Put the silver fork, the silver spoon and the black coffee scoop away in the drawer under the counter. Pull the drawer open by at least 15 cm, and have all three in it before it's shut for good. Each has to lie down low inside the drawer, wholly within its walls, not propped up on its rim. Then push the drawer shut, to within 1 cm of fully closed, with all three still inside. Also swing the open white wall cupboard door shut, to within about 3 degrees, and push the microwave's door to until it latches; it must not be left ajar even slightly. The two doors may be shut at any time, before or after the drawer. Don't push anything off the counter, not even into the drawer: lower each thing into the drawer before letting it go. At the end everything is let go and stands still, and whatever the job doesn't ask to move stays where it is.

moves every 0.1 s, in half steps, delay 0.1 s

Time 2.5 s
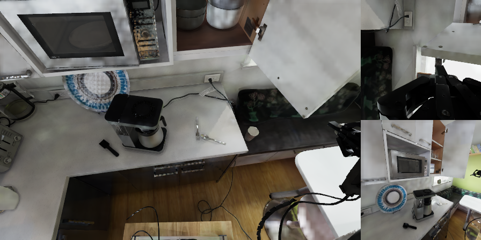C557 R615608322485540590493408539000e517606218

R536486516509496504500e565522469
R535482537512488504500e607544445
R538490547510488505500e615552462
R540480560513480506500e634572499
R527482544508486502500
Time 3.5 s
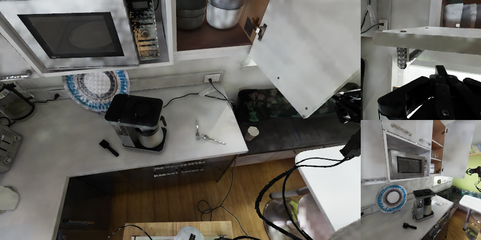C557 R618601347469526592492403525000e541617222

R442500489
R428502486
R413502486e413462477
R412502484e421472464
R429498485
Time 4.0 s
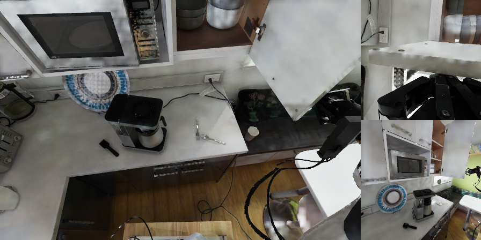C557 R601601345470527591492404526000e524608218

R408502481500498500500
R384506492497498502500
R364502497
R370504510496498500500
R378508517496498500500
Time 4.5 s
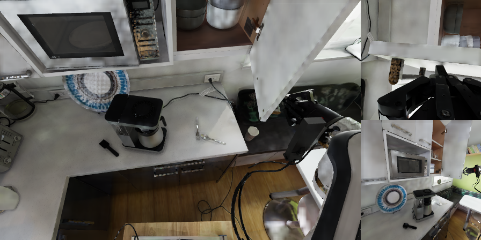C557 R573600344468528591492404527000e513608201

R380506530494496501500
R381504536494496501500
R386504547492496503500
R390502554492496503500
R395502565492496503500
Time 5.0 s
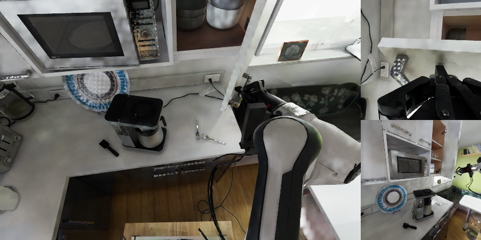C557 R541601353463532587492405532000e506608197

R398502575490496504500
R407500586490494504500
R413498592490492504500
R425496599490492504500
R427496602489492505500
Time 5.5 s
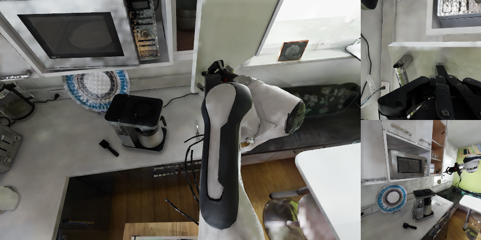C557 R516602374457539582493408539000e504605212

R436496606489492505500
R444496608490492504500
R461496597492494503500
R470496584492494503500
R479494565495496503500
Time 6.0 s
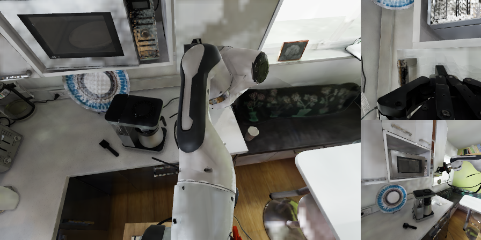C557 R501602400451544575493412547000e500604239

R483494553495496503500
R490496532
R494496520
R500496507
hold
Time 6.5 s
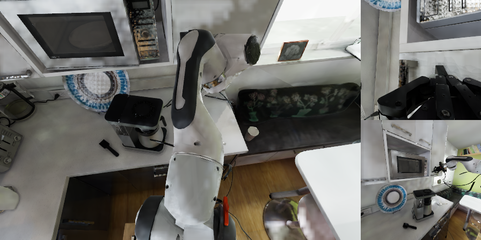C557 R497602410449546573493413549000e499608252

hold
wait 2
R493496485497496502500
R484494467495494503500
R462486434489490505500
R444486410485488507500
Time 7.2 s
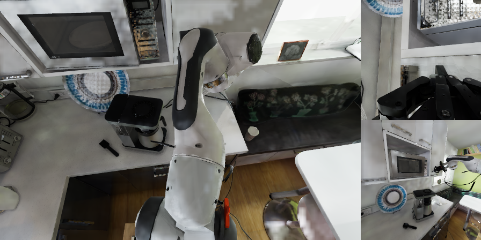C557 R495601406446547570493415552000e499607250

R409490425489490505500
R393498453496496500500
R375508481
R377506484
R391502483
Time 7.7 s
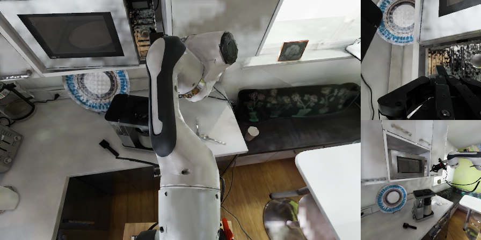C557 R468598392440550563491418557000e498604238

R398502483
R422502499
R441504511
R464502529
R468498539
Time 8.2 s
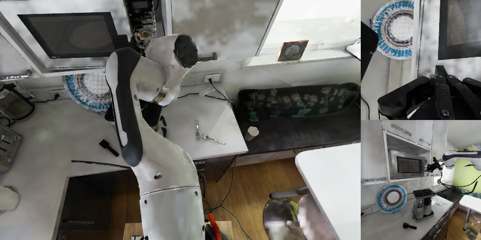C557 R446599391440550563492418557000e495604237

R481498542
R490498537
R497498533
R497496537
R497496537
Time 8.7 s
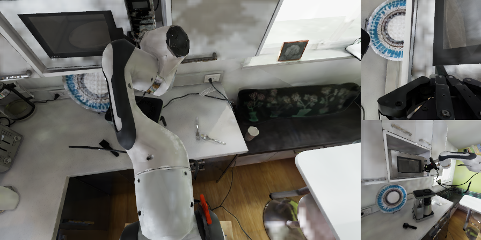C557 R443599399440551562491419558000e492606246

R497496533
R497496521
R496496517
R496496517
R497498518
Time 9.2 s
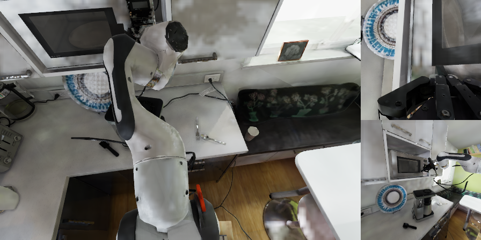C557 R442599404440551562491419557000e490608252

R497498518
R497498518
R497498518
R497498518
R497498518
R497498518
R497498518
R497498518
R511500503
R522502486
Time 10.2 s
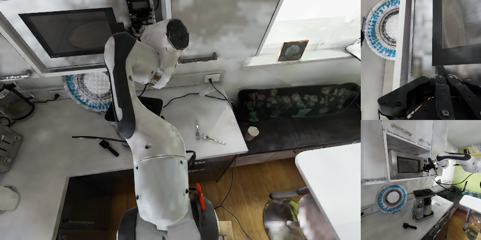C557 R442599404440551562491419558000e490608251

R558520457
R581536429498500501500
R595568444494498501500
R592592474493498500500
R591610498492498498500
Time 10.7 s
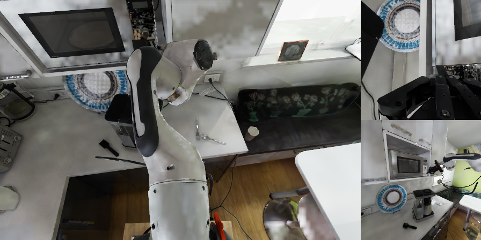C557 R461608394440552561492420560000e497604238

R589604496493498500500
R589596487493498500500
R590600489493498500500
R584604483493498500500
R583606482494496501500
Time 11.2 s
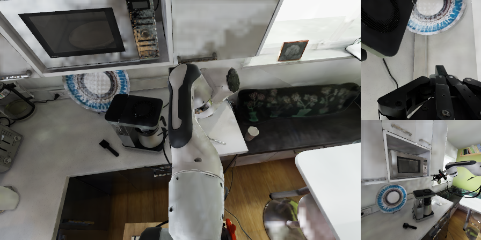C557 R485636393440557557491425566000e500604238

R577606469494498501500
R574608464
R565608453497498499514
R562608448
R555606437498498501506
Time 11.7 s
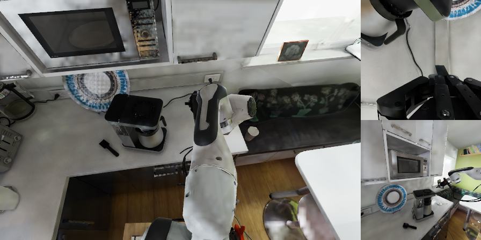C557 R506665384439560553490429569007e503604239

R549608432
R542606424
R539604422500500500505
R538604420500500500509
R538606420502500499508
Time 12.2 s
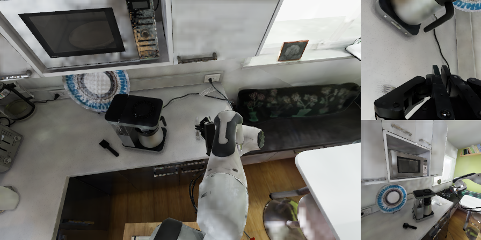C557 R519693365439560551490430570012e506604237

R539606422502500499507
R537608423
R535608424500500500507
R537608423502500499505
R533612428504500500509
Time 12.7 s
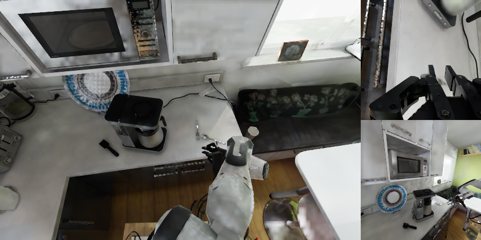C557 R529721344440560552490430570024e508606242

R527614434506500501506
R513620452513500502500e526542599
R503620470519500500500e537556602
R485602495522502501500
R473584514522502501500
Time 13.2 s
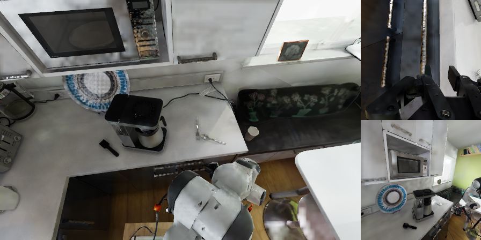C557 R534751331440554559491423563032e513615264

R474552523517502501500
R487534510512502500500
R500508500506502499500
hold
R494502499
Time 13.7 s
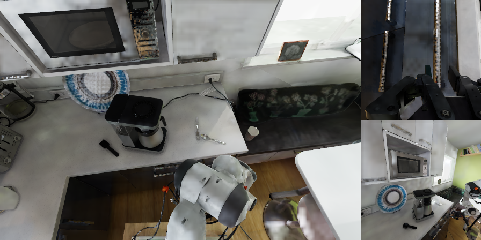C557 R531762334441547565492416554032e516624276

R496502498
R496502498
hold
hold
hold
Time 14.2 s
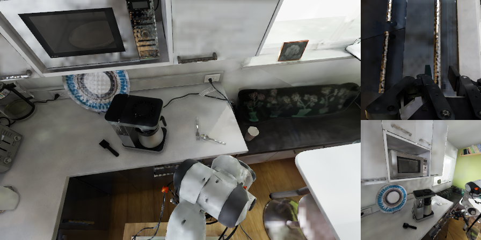C557 R530762334441547565492416554032e516624276

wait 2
R484506517
R469514533
R457524545
R460528546
R473524536
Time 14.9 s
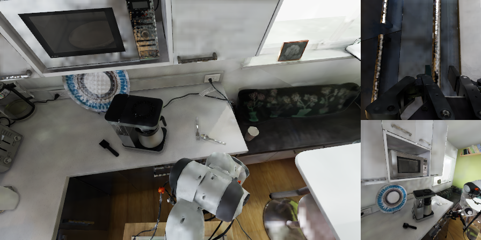C557 R523765340441547565492416554032e513626278

R482520528
R492510514500500500468
R499504506500500500468
R501502502500500500471
R501502502501500502482
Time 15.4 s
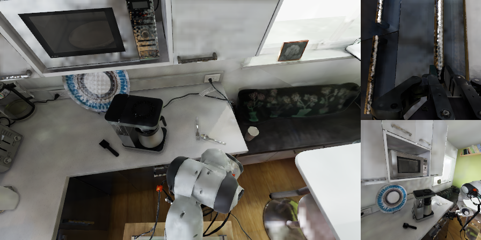C557 R520768345441548565492416554017e511628281

R501500502501500502483
R501500502501500502483
R501500502500500500483
hold
R504500483
R506500464
R512500424493500500490
R516500396485500498490
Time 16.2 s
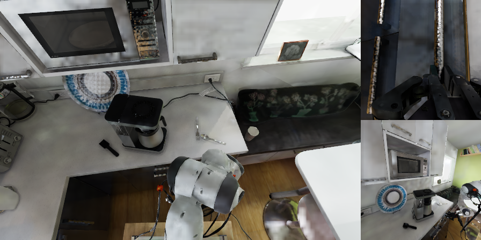C557 R520768341441547565492416554017e512627280

R517502376475498497490
R519502375472498496490
R517502376472498496490
R519504375472500494490
R516504382472500494490
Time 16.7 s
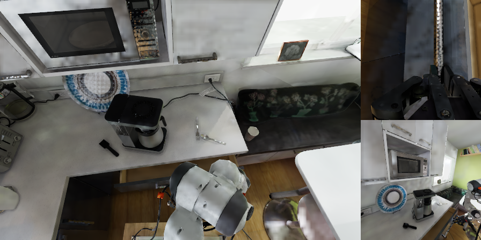C557 R524768312441560554491429570016e513620270

R516504389475500494490
R512504413479500497490
R510504428483498496490
R507504454489498497490
R504504469492500498490
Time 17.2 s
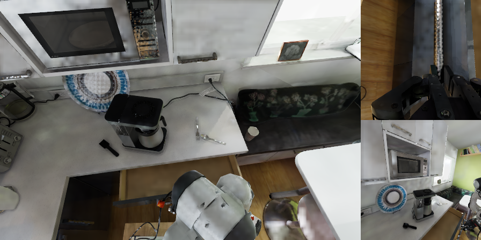C557 R528768290443570543489441580016e514614261

R501504483494500499490
R503504489
R501502490496500498517
R502502492496500498517
R502502492496498498517
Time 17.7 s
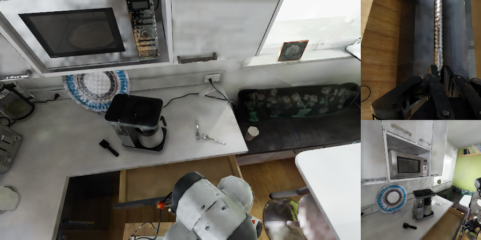C557 R528768288444571542489443582020e514613260

R498500497498498501509
hold
hold
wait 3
R512482493
R523462484
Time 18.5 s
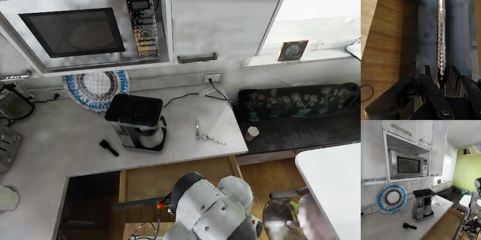C557 R528768287443572540488445582033e514612256

R539422495498508497500
R541400505491512494500
R530390545483520487500
R521394572475526483500
R519414599468530480500e452498426
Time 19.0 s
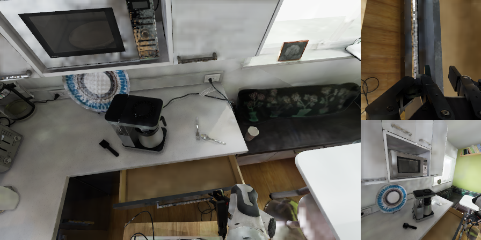C557 R537747291451577541495451587033e511604222

R527418620466532479500e458494500
R531436636468532480500
R529456635472528482500
R529478630475526483507
R531478629476526484507
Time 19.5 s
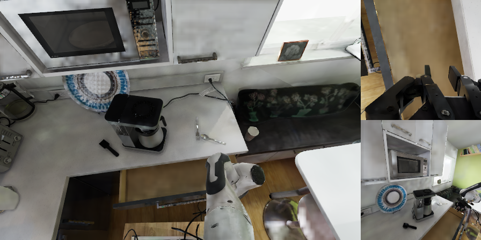C557 R543732322474593528513475596034e504604225

R529474630477524486508
R527474631475524487500
R529476630475526487500
R529474630476524484500
R526476614480520487500
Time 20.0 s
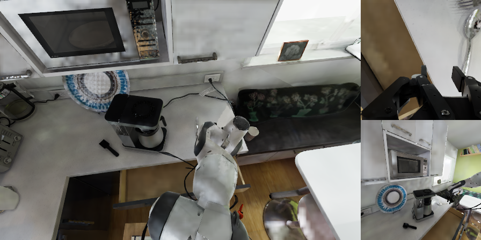C557 R550726356492599511533492594043e505609253

R522480597482518490500
R517486562489512493500
R511488540492508495500
R502492515
R502494503
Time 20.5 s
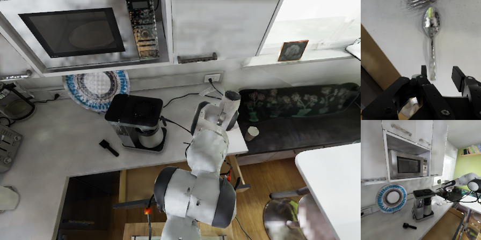C557 R554723375500600500544500590043e505618271

hold
hold
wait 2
R494520501500496500500
R489542505500494500500
R482582509500492500500
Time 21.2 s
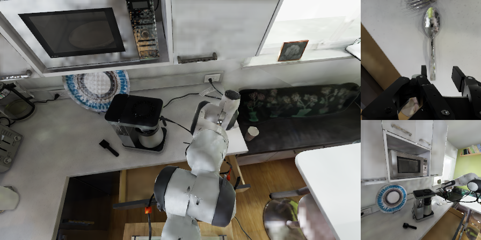C557 R553725375500600499543501590043e505619273

R479606511503488501500
R485590507503492501500
R496560505
R501526502
R499520503
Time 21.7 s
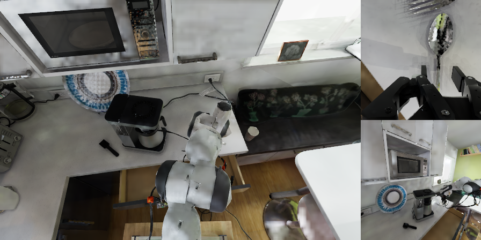C557 R550745376500600500537500593043e505625279

R499514503500500500460
R499506503500500500460
R501500502500500500460
R501500502500500500470
R500502500500500500480
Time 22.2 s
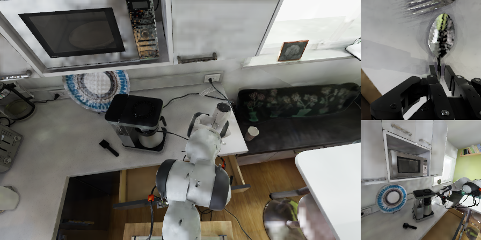C557 R550747376500600500537500593015e505626280

R500502500500500500490
R500502500500500500493
R500502500500500500493
R500502500500500500493
hold
R500482500
R500462500
R502430487500496500493
R503412475500494500493
